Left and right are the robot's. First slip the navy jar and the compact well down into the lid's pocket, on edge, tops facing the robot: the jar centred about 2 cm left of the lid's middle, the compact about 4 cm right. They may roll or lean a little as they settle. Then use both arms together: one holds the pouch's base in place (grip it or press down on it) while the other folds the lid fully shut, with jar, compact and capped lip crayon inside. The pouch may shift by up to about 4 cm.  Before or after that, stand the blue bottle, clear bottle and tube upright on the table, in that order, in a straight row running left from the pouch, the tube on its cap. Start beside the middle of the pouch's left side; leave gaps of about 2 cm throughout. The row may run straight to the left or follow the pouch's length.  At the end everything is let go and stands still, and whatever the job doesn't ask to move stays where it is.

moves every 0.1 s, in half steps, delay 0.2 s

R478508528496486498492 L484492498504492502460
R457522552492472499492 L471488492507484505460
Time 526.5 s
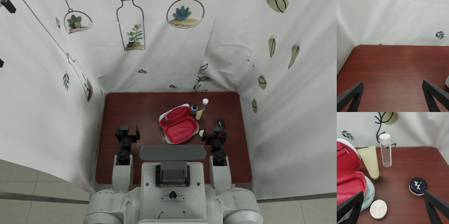C565 R567806359500540592600501499089e560791201 L443800363501533594600499499089e448792203

R446526579491460496484 L453480487510474506460
R451530588489456495489 L446476484512468507460
R466532581493472495494 L440478482513466505461e517494485
R482532575497492497500 L442478483513468505476e502496490
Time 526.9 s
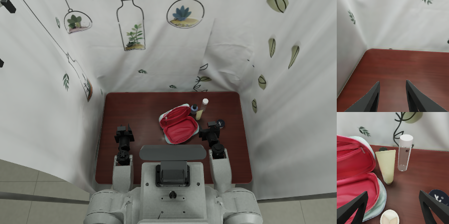C565 R556809369481544588598501521073e569795212 L436796362487528595599502513031e452792203

R491528548 L442476483512470507500
R487522525 L442474483512468507500
R499514508 L442474483514466508500e507502505
R503508503 L445476486514468508500e490506509
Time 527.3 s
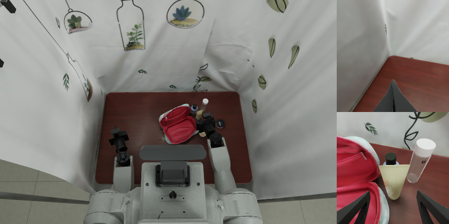C565 R551814381474546585596500529069e575798227 L423791359464517591593504536000e455792202

R504506502 L459480494510480508500
R504506500 L471488497507486505500
R504508500 L488498497502492501500e486502503
R505508498 Le483500499
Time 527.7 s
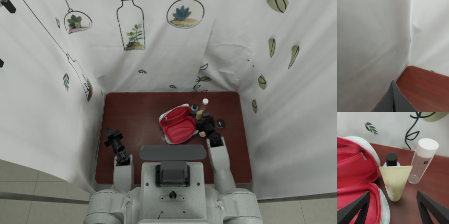C565 R551814382474546585596500529069e574799228 L413785356446508584584504554000e455792203

R503506499 L503504503
R501504498
L502504501
hold
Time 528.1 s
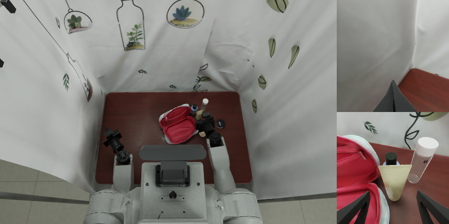C565 R551815382475546585596500529069e574799228 L411784356443506582582504557000e454793204

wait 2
R497506512
R496510524
R491512537
R487504547
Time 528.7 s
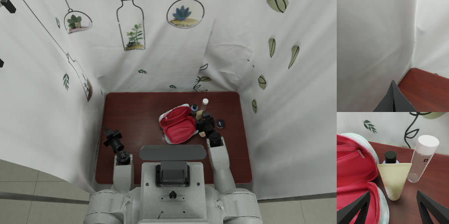C565 R551816382475546585596500528069e574799228 L412785356443506582582504557000e454793204

R487502538
R493500527
R497498514502500501460
R498500506500500500460
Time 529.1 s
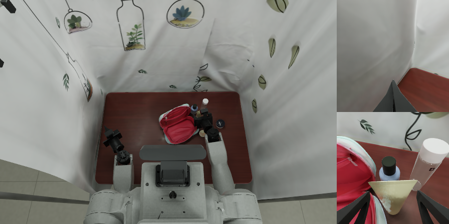C565 R550818389475547585596500528069e572800235 L412785356443506582582504557000e454793204

R497498501500498500471
R498498499500498500489
R498500499500500500489
R498500499500500500489
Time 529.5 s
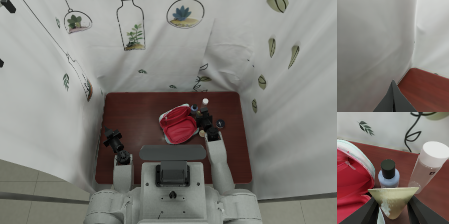C565 R550818391475546585596500528039e572800236 L412785356443507582582504557000e454793204

R499484497
R500468496
R501454492
R503434493
R507444494
R504460495
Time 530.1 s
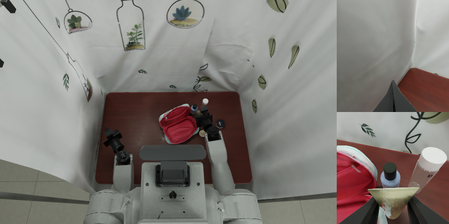C565 R549813390475547585596500528039e572800236 L412785356443507582582504557000e454793204

R502482496
R501492498
R501496498
hold
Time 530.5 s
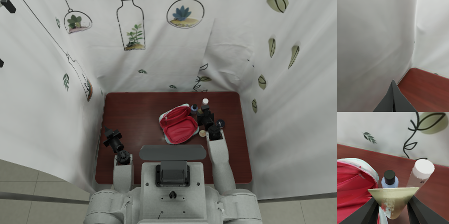C565 R550807389476547585596499528039e574800236 L412785356443507582582504557000e454793204

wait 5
R488484478502486501490
R475466455500470500490
R449466436501458498490
R429476432502454496490
R398492432499452497490
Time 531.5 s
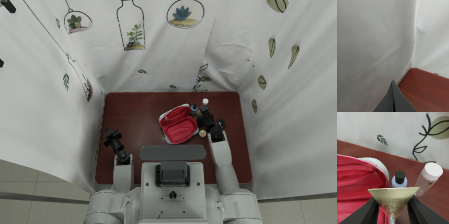C565 R546802383463546581591501541039e580799234 L412785356443507582582504557000e454793204

R387502434499454497490
R386504440501456498490
R390498446503456499490
R391496451503456499490
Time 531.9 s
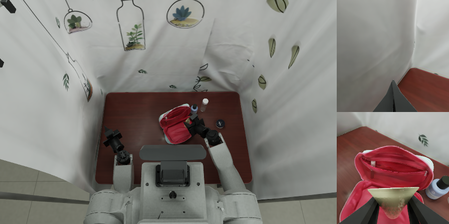C565 R524802368439547564573501569039e592795233 L412785356443507582582504557000e454793204

R392498451503456497490
R389502454503468497490
R390504457503480499490
R387508453500488500490
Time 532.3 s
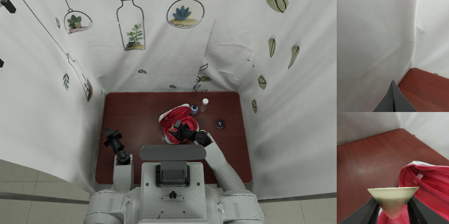C565 R501801356422546542548500588039e596795239 L412785356443507582582504557000e454793204

R380508446500488500490
R379508448500490500490
R380506455502490501490
R395514461502492501490
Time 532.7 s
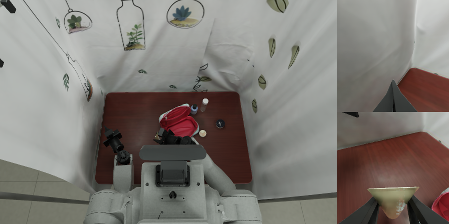C565 R478803344418547533537500593039e588797241 L412785356443507582582504557000e454793204

R407524464500492500490
R445546482
R475562498
R497562507
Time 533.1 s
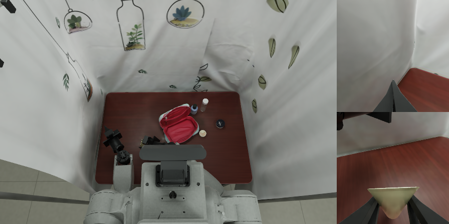C565 R458807335416546528531500595039e578800242 L412785356443507582582504557000e454793204

R501558503
R501538498
R500522500
R499510502
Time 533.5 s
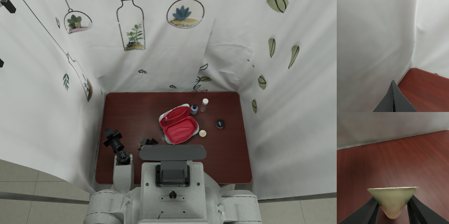C565 R457818335416546528531500595039e577800241 L412785356443507582582504557000e454793204

R499506502
R500504500
R500506500
R499506502
R499504502
R500504500
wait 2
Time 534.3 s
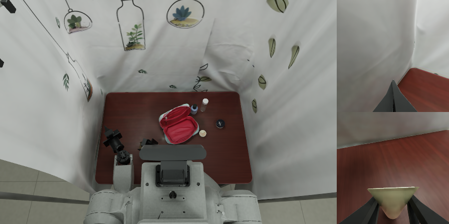C565 R457818336416546528532499595039e576800241 L412785356443507582582504557000e454793204

R500502500500500500515
R500502500500500500515
R500502500500500500513
hold
R498496499
